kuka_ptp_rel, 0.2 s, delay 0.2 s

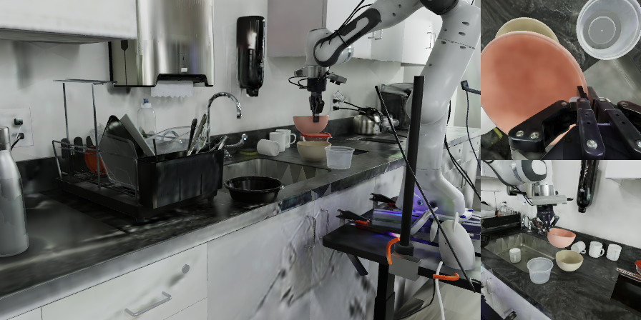R joints 10 -18 -17 -140 -14 127 -48, 450 -87 194, 5 -12 -99, -74 66 -12, 4. Camera -403 1349 353, 65 -74 -20, -75 -66 1

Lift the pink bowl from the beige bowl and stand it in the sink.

PTP_REL {A1 0.49, A2 -0.61, A3 3.57, A4 -0.73, A5 0.23, A6 -0.26, A7 9.43}
GRIP(0.4)
